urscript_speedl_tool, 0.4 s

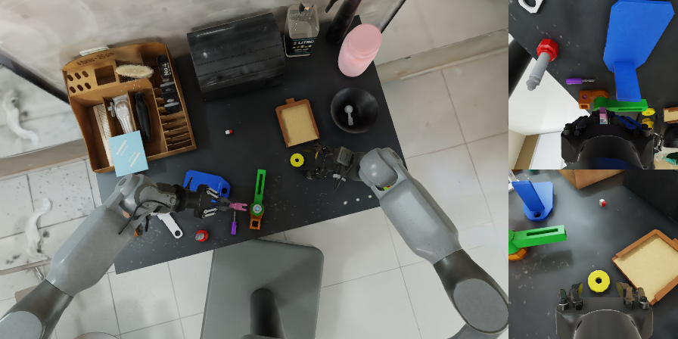R 156 1133 164, -53 83 16, 30 1 95, 66. L -63 1049 22, 70 71 -8, 12 0 99, 13. Camera 1150, 1 99 12, 100 -1 0

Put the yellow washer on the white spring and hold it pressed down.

speedl(in_tool([0.002, 0.001, 0.007, 0.01, 0.00, -0.01]), a=5) # right
rq_move(176) # right
speedl(in_tool([0.000, 0.000, 0.000, 0.00, 0.00, 0.00]), a=5) # left
rq_move(255) # left
